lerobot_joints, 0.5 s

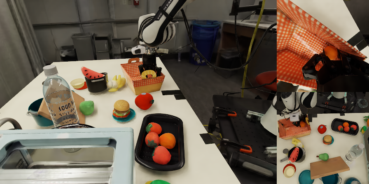R joints -24 30 1 -114 0 140 -88, 543 -229 39, -7 4 -100, -91 41 8, 50. Camera 398 568 439, 23 -84 -50, -97 -25 -2
{"j1.pos": -24.3, "j2.pos": 30.5, "j3.pos": 1.5, "j4.pos": -113.6, "j5.pos": -0.1, "j6.pos": 139.8, "j7.pos": -87.8, "grip.pos": 57}

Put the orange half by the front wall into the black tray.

{"j1.pos": -24.4, "j2.pos": 20.5, "j3.pos": 2.1, "j4.pos": -112.2, "j5.pos": 0.3, "j6.pos": 127.7, "j7.pos": -87.7, "grip.pos": 10}
